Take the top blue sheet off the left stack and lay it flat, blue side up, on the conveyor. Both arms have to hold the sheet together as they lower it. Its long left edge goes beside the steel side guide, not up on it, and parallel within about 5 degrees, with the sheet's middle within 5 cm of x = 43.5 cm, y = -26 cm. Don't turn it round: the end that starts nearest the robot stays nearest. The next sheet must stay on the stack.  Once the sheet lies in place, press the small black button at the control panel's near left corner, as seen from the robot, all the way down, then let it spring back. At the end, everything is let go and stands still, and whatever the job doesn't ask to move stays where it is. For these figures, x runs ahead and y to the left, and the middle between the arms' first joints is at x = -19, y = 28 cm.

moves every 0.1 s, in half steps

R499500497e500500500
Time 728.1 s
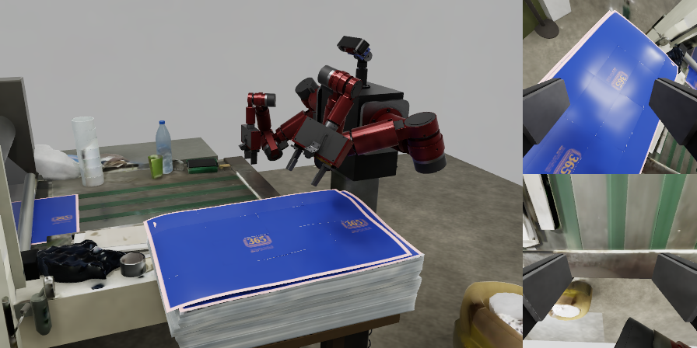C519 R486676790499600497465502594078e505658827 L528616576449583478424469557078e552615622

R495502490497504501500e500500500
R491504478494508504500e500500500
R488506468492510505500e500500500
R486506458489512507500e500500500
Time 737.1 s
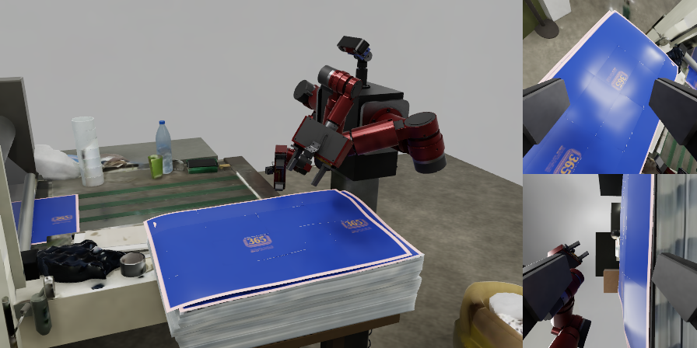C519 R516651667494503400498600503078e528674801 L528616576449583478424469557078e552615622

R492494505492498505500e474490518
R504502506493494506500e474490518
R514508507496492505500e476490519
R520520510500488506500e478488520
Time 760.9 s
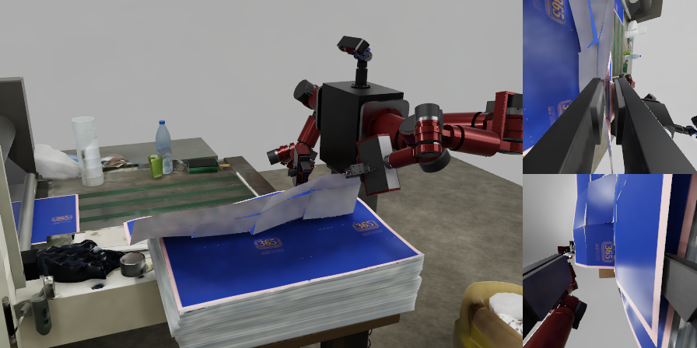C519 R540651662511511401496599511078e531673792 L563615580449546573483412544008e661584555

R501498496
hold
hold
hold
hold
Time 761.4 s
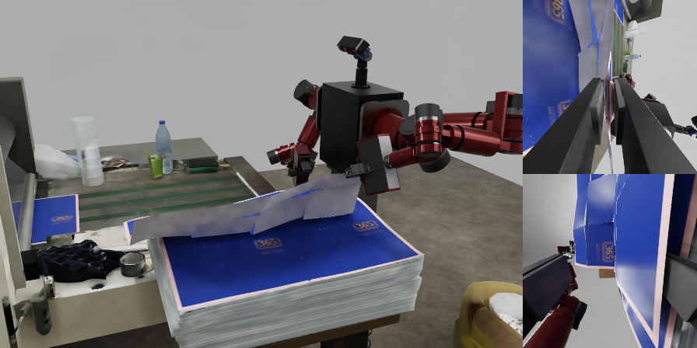C519 R540651661511511401496599511078e531673791 L563615580449546573483412544008e661584555

R500500500502500501460
R500500500502500501460 L500500500499502502492
R503498499500500500460
R502500501500500500460
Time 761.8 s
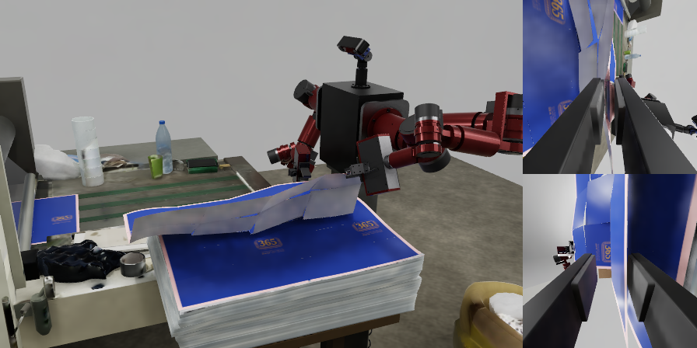C519 R540651661511511401496599511018e531673791 L563615580449546573484412544008e661584555

R500500500500500500472
R500502500500500500491
R500500500500500500491
R500500500502500501491
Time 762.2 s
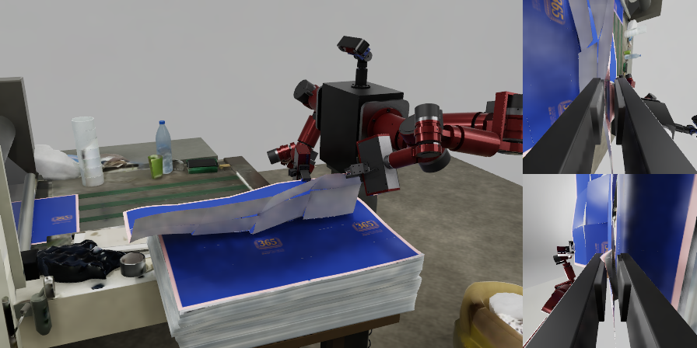C519 R540651661511512401496599511009e531673791 L563615580449546573484412544008e661584555

hold
hold
R497490503502500501491 L497496501
R492478504506500502491 L494490500
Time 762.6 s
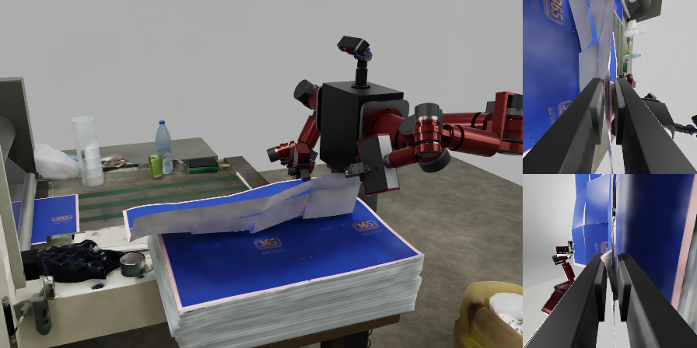C519 R540651661511513401496599512009e531673790 L562614580449546573484412545008e661584555

R490472503505500504491 L494488500
R494476504 L496492500
R492478505504500501491 L493492502
R488478504508500503491 L490490503
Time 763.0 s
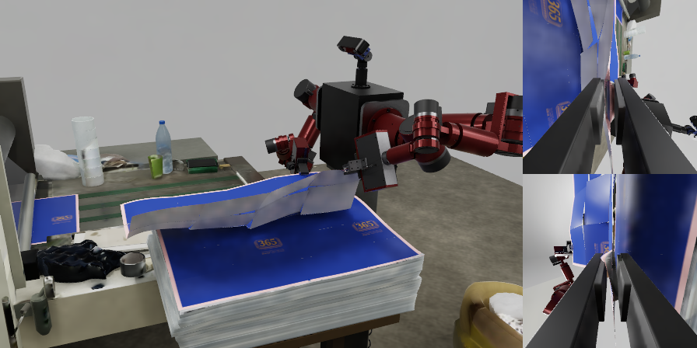C519 R538646662511517402494599516009e529671788 L561612580449546573484412545008e660585554

R488474504506502502491 L490490503
R487472506506502502491 L491490501498500499492
R492482504 L494494500
R490482505501500503491 L493494502
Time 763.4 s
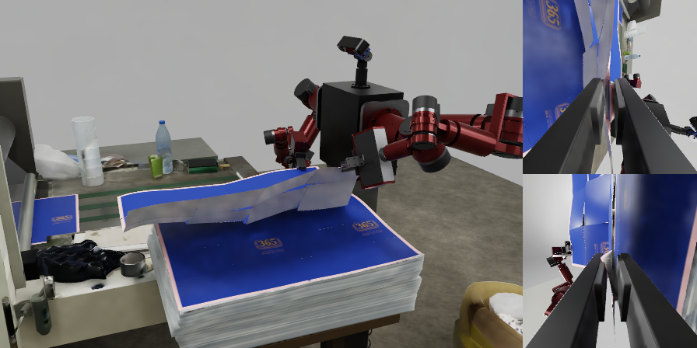C519 R535641664510521403493598520009e525668784 L559610580449547572484412545008e658585552

R485480507506500502491 L490490503
R483478506506500502491 L488490504
R483476506506500502491 L488490504
R483476506506500502491 L488490504
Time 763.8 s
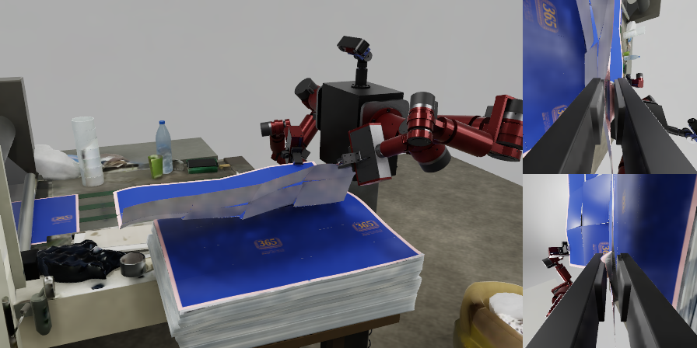C519 R532637665510526404491596525009e520665782 L557608581449547572484412545008e656587551

R488482504 L493494502
R487486506504502501491 L493496502
R482484508506502502491 L488494504
R480480508503500503491 L486492503
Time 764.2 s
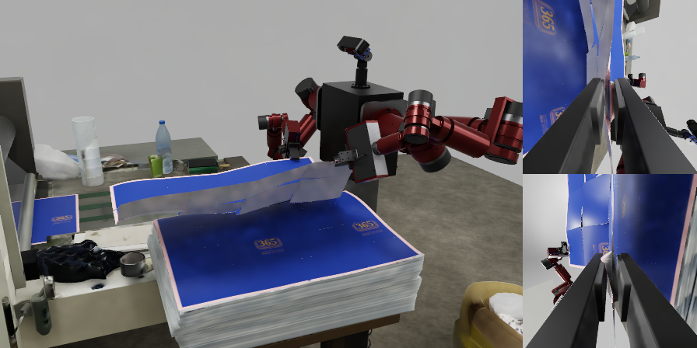C519 R530634666509528404490596527009e517662780 L555606581449547572484412546008e654588550

R478482507506500502492 L488492504
R478482509506500502492 L487492506499500497492
R480480508503500503491 L488492504
R478482509506502502491 L485492505
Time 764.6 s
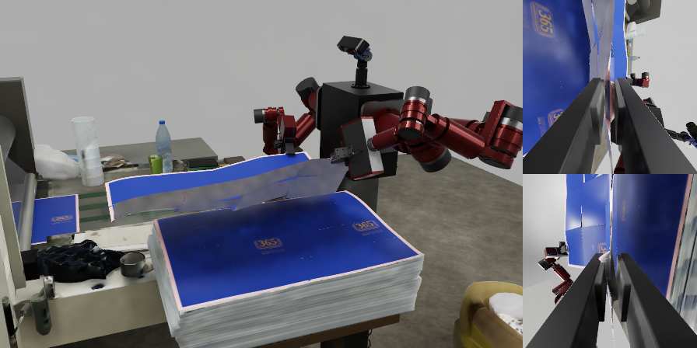C519 R525630668509532406489594531009e511657779 L552604582450548572483413546008e650590548

R476484508 L485492505
R476482508503500503491 L487494506
R475486510505500504491 L485494505
R476484508506502502491e497488486 L485492505
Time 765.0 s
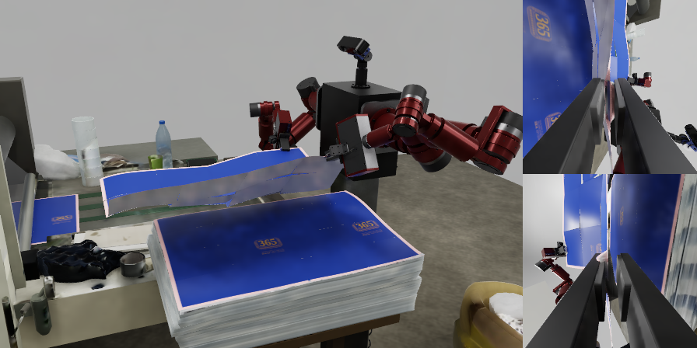C519 R520626670509536407487593535009e507652778 L548603583449548572483413546008e646593546

R478484509e502492484 L487492506
R480482508502500501491 L487494506
R476486508506500502491 L485494505
R475486510 L485494505
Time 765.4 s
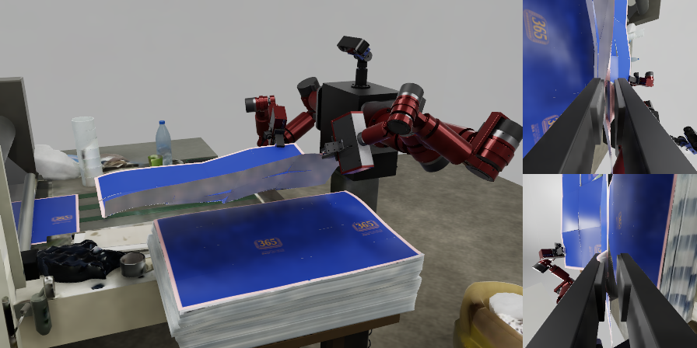C519 R516623672509538408486592537009e505649776 L545601584449548572483413546008e641596544

R475486510504502501491e498492489 L485494507
R475490510e502492484 L485494507
R485488505502500501491 L492496505
R485492505 L492496504
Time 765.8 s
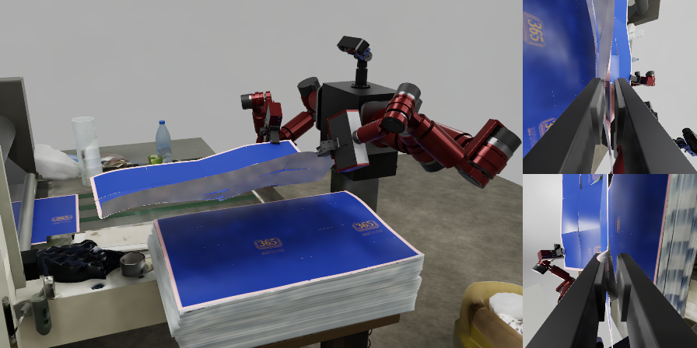C519 R512621674508540409485591539009e505648775 L543600585450548572483413546008e637599543

R483492506504502501491 L490496503
R483494506e503494486 L489494507
R483492505e508498484 L490494505
R490492505503500499491 L492496504
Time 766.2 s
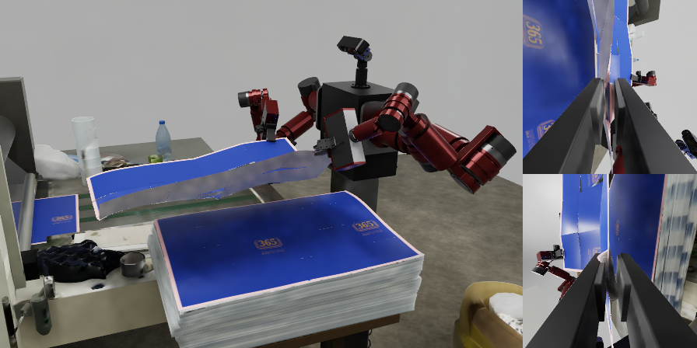C519 R508620675507542409485590540009e505646774 L541600585450548572483413546008e632603543

R489494507 L494496504
R488494504 L494496504
R490498503e507500486 L495498502
R490498503502502501491e511500483 L495498502498500499492
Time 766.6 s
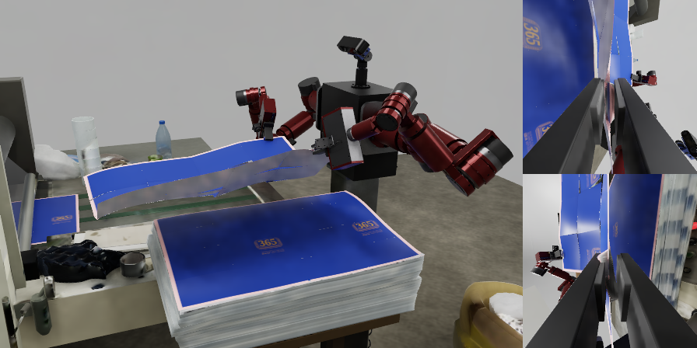C519 R506619676507543410484589542009e504645773 L539599586450548572483413546008e629604543

R495496502 L495498502
R492496504502500501491 L496496505
R492498504 L497498503
R492498504 L497498501
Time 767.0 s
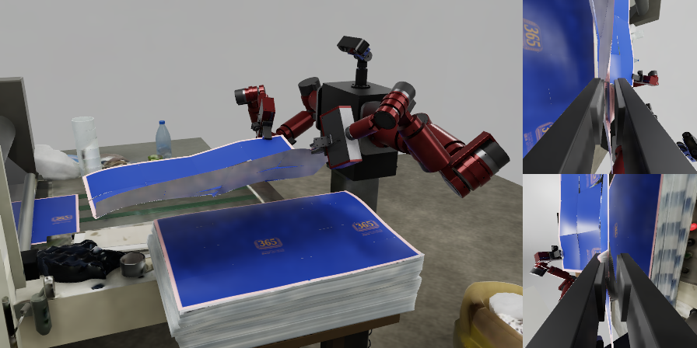C519 R505618676507544410484589542009e504644772 L538599586450549571483413547008e627605543

R492498504e509500486 L497498501
R495498502e511500483 L497498501
R498498499503500499491 L497498501
R495500502 L497500501
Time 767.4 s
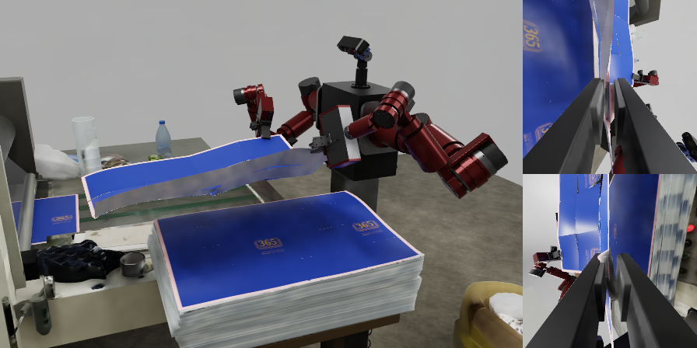C519 R504618676507545411484589543009e505644770 L538598586450549571483413547008e625606543

R495498502 L497500503
R495498502
R495498502e508502490 L497498501
R495500502e509502488
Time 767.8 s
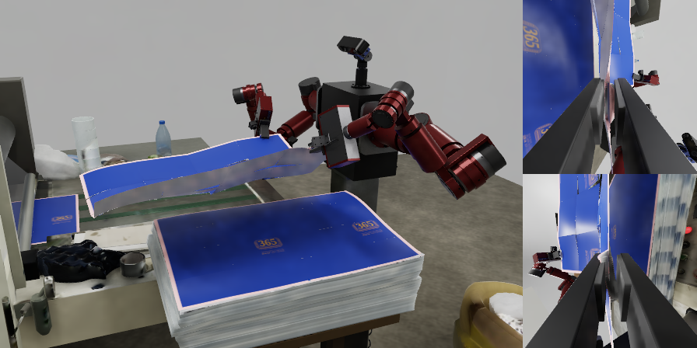C519 R502617677506545411483588544009e505644769 L537598586450549571483413547008e624606543

R497498501 L497498501
R497500503
R497500503 L497500503
R495500502
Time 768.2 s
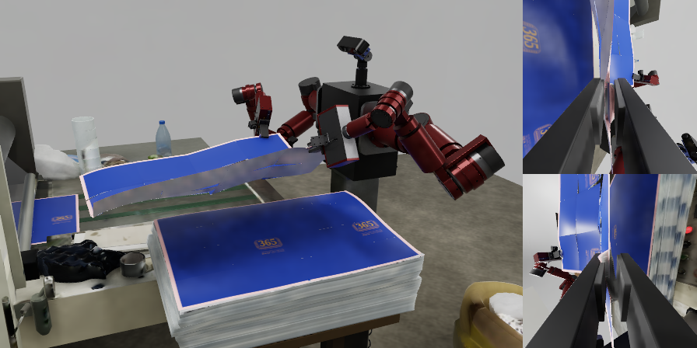C519 R502617677507545411484589544009e505644769 L536598587450549571483413547008e623607543

R495500502
hold
hold
hold
R498504512 L492502505
